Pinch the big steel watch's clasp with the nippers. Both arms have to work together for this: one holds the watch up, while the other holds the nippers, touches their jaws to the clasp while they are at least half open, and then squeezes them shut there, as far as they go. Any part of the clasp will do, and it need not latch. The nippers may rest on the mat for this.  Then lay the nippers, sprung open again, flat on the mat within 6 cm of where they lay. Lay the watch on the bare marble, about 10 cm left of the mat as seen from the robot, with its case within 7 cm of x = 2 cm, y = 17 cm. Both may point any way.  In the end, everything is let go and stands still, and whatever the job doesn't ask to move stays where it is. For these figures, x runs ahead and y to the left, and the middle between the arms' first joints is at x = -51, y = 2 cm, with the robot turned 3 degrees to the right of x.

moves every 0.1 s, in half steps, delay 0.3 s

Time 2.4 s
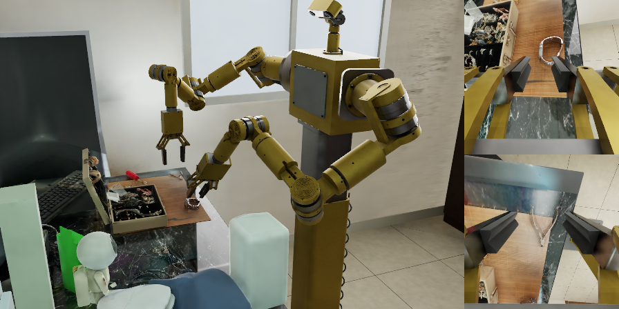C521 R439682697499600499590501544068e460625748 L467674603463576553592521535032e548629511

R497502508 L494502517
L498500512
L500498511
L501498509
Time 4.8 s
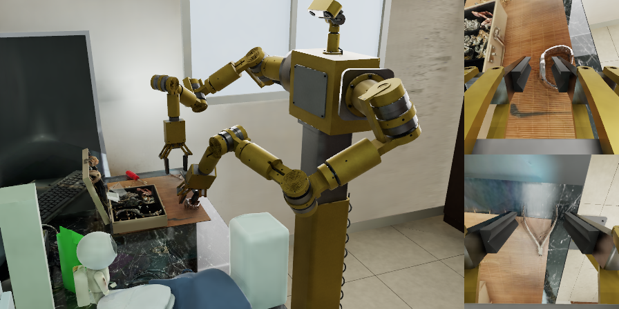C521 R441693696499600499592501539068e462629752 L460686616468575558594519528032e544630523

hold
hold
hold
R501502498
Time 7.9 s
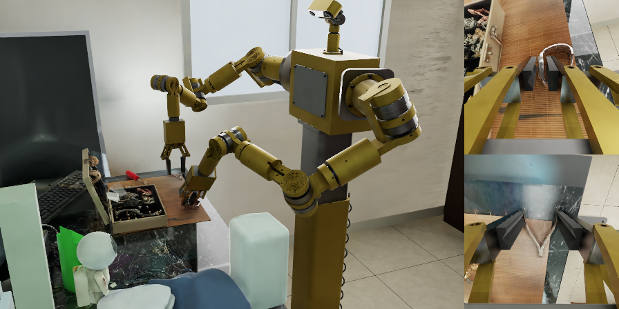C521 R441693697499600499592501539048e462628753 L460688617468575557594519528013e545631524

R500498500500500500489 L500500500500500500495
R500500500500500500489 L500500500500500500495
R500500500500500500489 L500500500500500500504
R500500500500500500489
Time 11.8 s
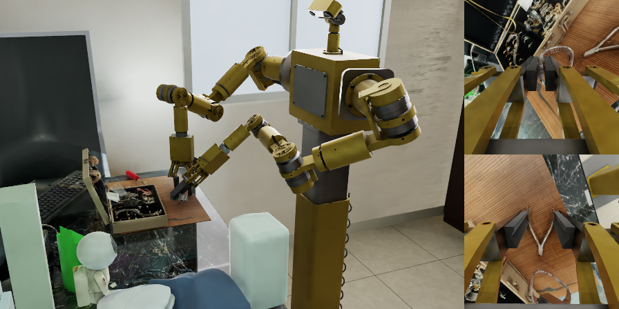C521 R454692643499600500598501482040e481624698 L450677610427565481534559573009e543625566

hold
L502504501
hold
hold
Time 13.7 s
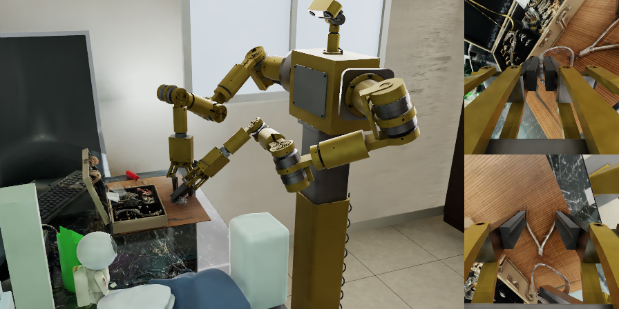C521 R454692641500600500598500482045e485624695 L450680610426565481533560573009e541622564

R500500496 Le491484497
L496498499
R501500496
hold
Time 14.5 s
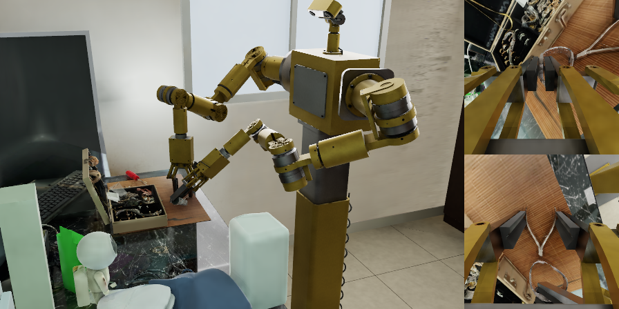C521 R454693640500600500598500482045e485623694 L450681610426564481533560573009e540620564

R499498497 L501502498499502497500
L500502500
L500502500
R501500498
L500504500
R499500497 Le492486497
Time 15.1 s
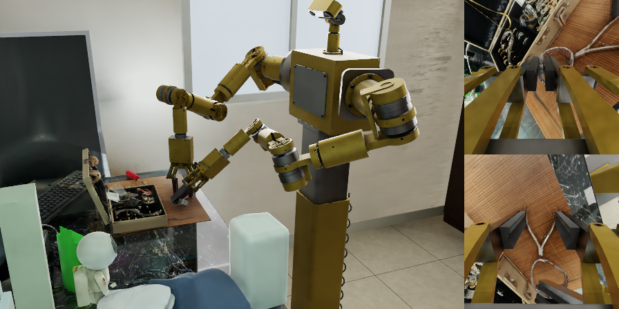C521 R454693639500600500598500482045e485623693 L450682610427565481534560573009e540620564

Le491484497
L499496497
hold
hold
hold
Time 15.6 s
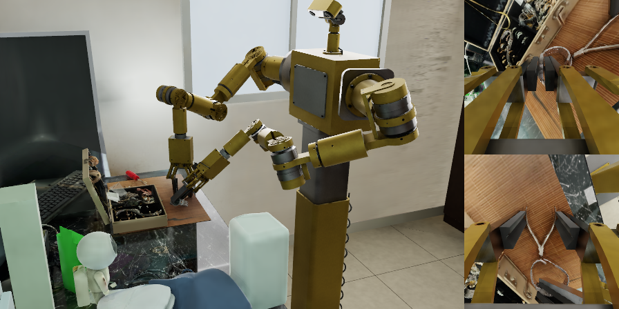C521 R454693639500600500598500482045e485622693 L450682610427565481534560573009e539618564

hold
hold
hold
hold
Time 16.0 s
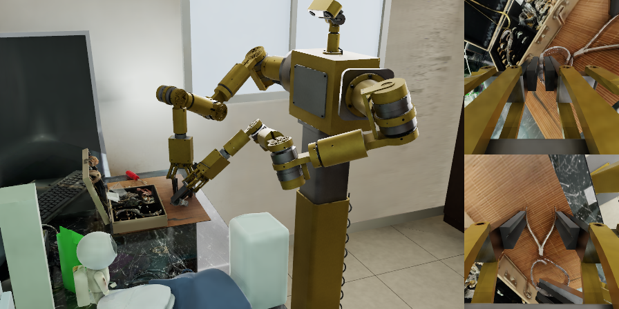C521 R454693639500600500598500482045e485622693 L450682610427565481534559573009e539618564

hold
R502498501500500500494
R502498501499500502494
R502498501499500502489
R502498501500500500489
R503498499500500500489
R503498499500500500489
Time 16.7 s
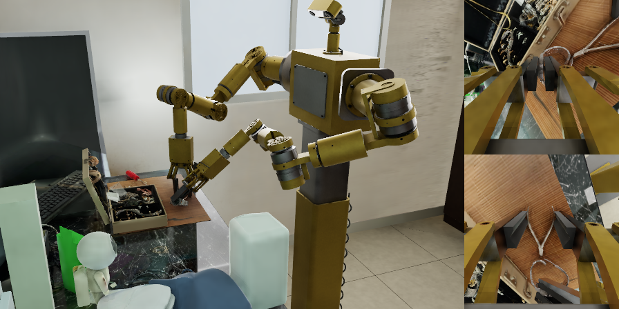C521 R454692639500600500598500482038e485623693 L450682610427565481534560573009e539618563

R503498499500502500489
R500498500500502500489
R500498500500500500489
R500498500500500500494
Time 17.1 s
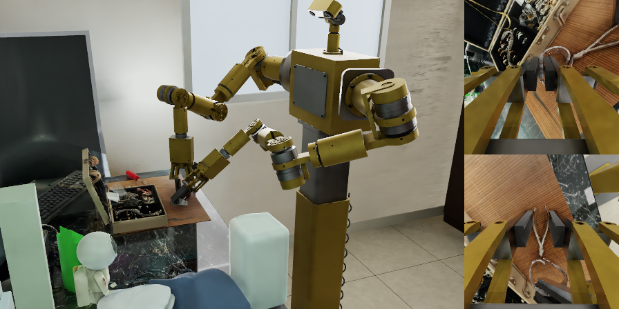C521 R455692639500600499598500482024e486623693 L450682610427565481534560573009e539618563

R500500500500500500494
R500500500500500500494
R500500500500500500504
hold
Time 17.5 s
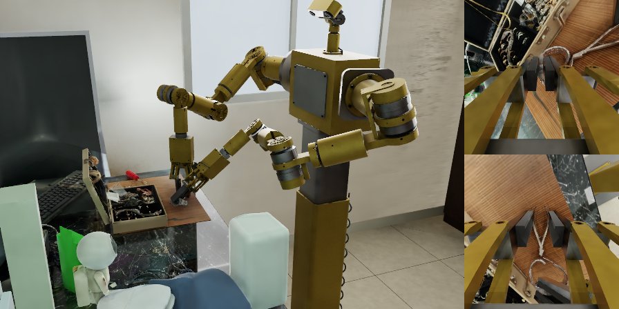C521 R455692639500600499598500481024e486623693 L450682610427565481534560573009e539618563

R500496511 L502492494
R501494522 L506482485
R490492543499498502500 L511474464504502500500
R486492561500496500500 L519470447507504498500
R474494582502482501500 L527476416519510494500
R465494594502466501500 L533480399529516491500
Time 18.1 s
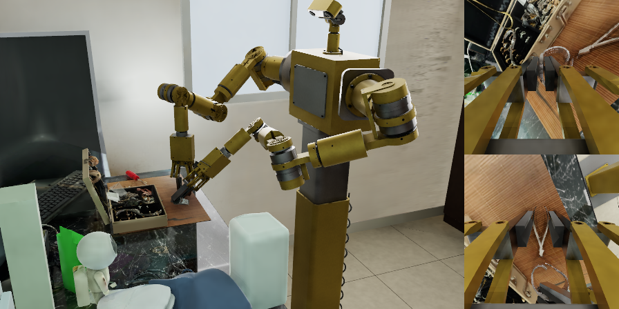C521 R455691642500600499598500482024e485624695 L452680608427566482535559573009e538618558

R458496602501460503500 L537494371533518487500e544512265
R455498605499456502500 L543506367536520483500e585508259
R455504605500458500500 L538518363531516486500
R453506604502462501500 L537530366526512486500
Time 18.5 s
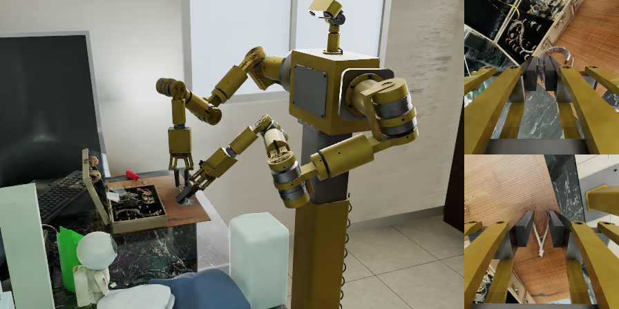C521 R451689658500600499600500501024e478630707 L458675594429571501546545577009e539620528

R461510588502476501500 L529540391514506490500
R466512575502490501500 L521542410505498498500
R478514554 L516542451e550524474
R484514537 L510538472e530526494
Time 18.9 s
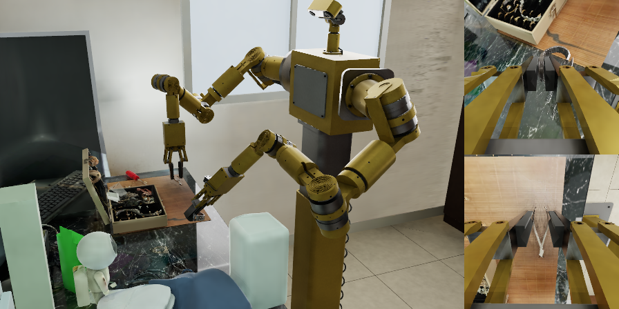C521 R443689677500600499595500532024e470633724 L467679572439575527561523576009e558621490

R492510521 L507526494
R495508513 L505518498
R497506508e492496521 L501510498
R500504506e493494519 L500506500
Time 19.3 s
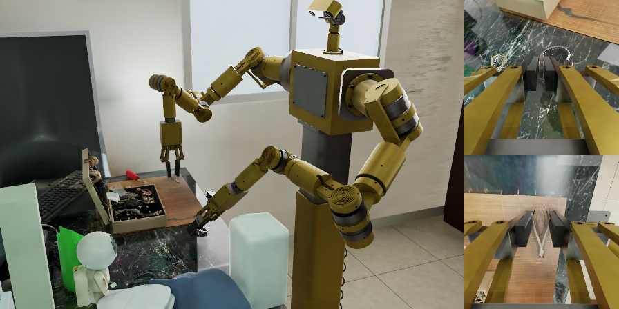C521 R439691687500600500594500535024e468634733 L469686563440575528561521576009e568624483

R495500507
hold
hold
hold
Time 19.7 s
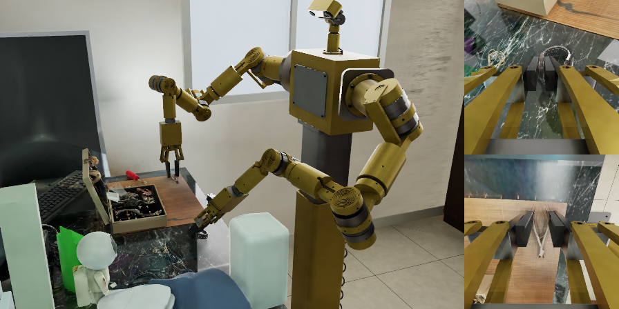C521 R438692688500600499593500536024e467634736 L469688562439575528561521577009e569625483

R500502500499500502515 L501502498498500499514
R500502500499500502515 L501502498499500497509
R502504501500500500527 L500500500501500498516
R500504500500500500518 L500498500500500500509
R501504498500500500521 L500502500500500500507
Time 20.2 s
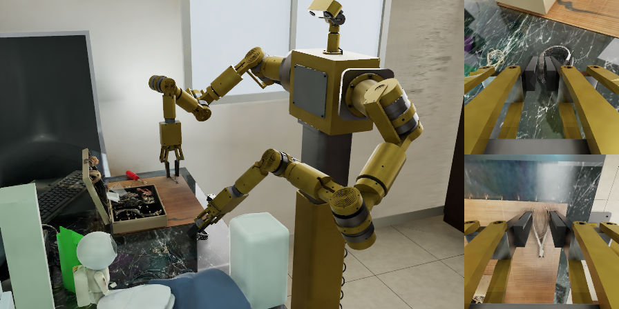C521 R438692689500600499594501535031e467634737 L470688562440575527561521577015e569625483

R501502498500500500513 Le500508504
R500500500500500500508
hold
hold
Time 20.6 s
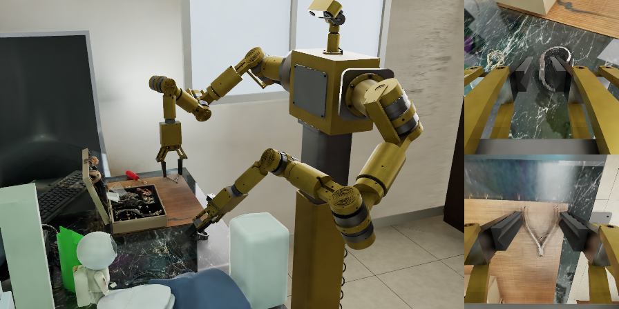C521 R438693688499600499594501535062e467634737 L469688562440575527561521576027e569625483

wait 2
R500490500 L503488497
R502480501 L508478496
R499458504e481472506 L512456496
R499440508e473460509 L516438491
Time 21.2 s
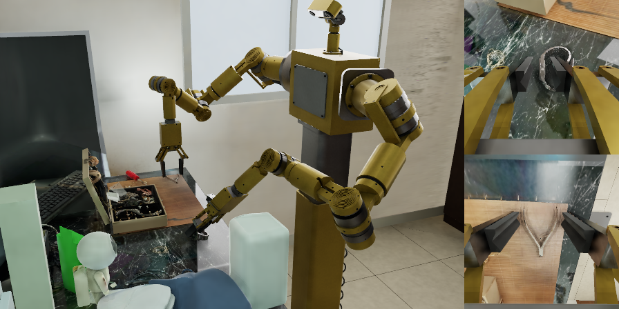C521 R438693689500600499594500535063e466633737 L470688563441575528561520576027e569625483

R494438517 L515430488
R493442519 L517430489e498488495
R496456516 L512446490e498498499
R496470511 L508464495
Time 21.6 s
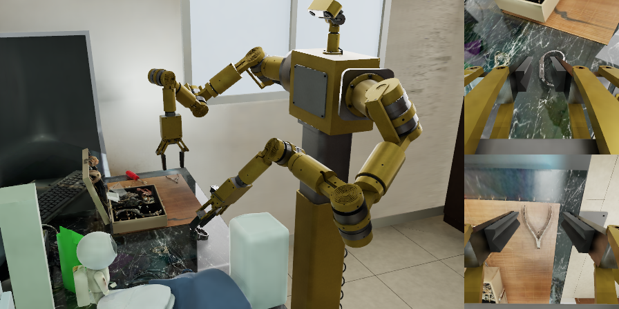C521 R439684690500600500594500535063e464629737 L473679561441576528562520576027e569622481

R498482510e485476522 L505478498
R498488506e486476527 L503484499
R495492509 L503490499
R498494506 L501492498e498516510
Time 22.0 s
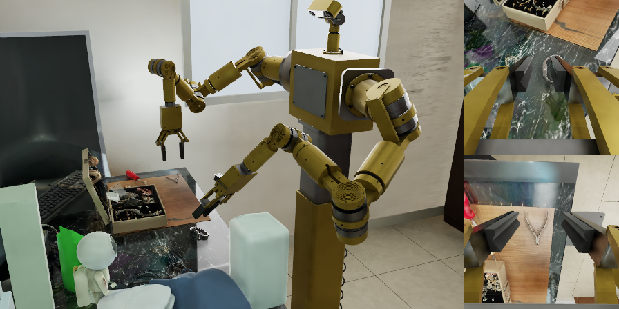C521 R439676693500600499594500535063e461625738 L476670560440575528561520576027e569620480

L500496500e498518510
Re497492508 L500500504
Re497492508
hold
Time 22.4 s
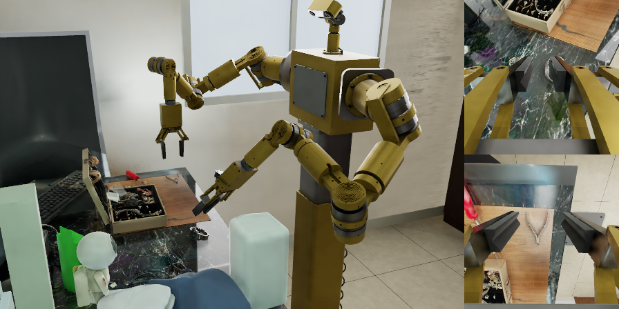C521 R438674694500600499593501536063e459622742 L476667559440575527561521577027e569620480

hold
hold
hold
hold
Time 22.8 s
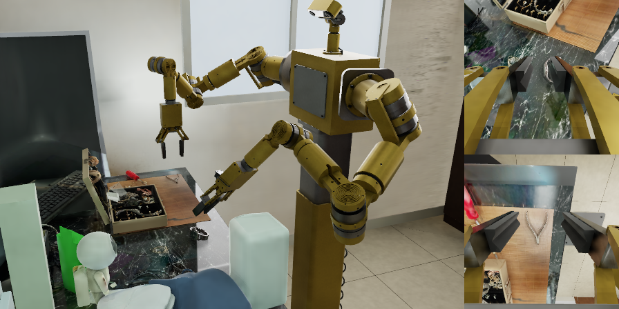C521 R438674694499600499593501536063e459621742 L476667559440575528561520577027e569621481

hold
hold
hold
hold
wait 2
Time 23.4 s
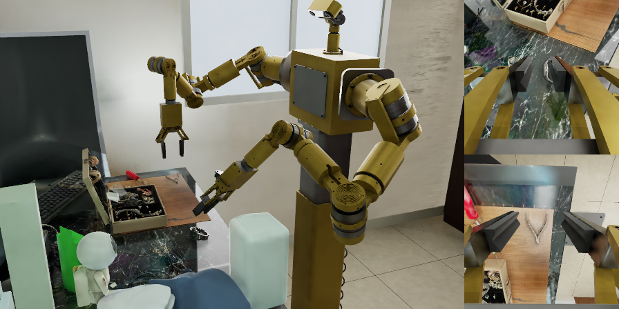C521 R438674694499600499593501536063e459621742 L476667559440575528561521577027e569621481

hold
hold
hold
hold
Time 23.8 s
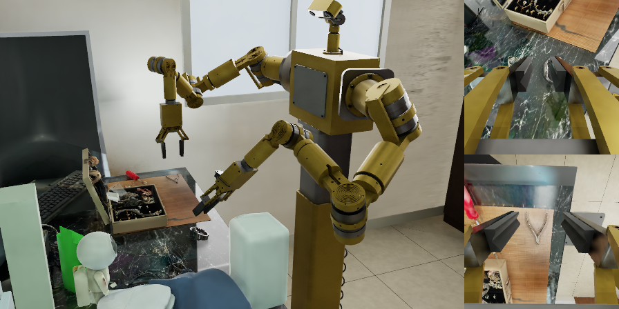C521 R438674694499600499593501536063e459621742 L476667559440575528561521577027e569621481

done
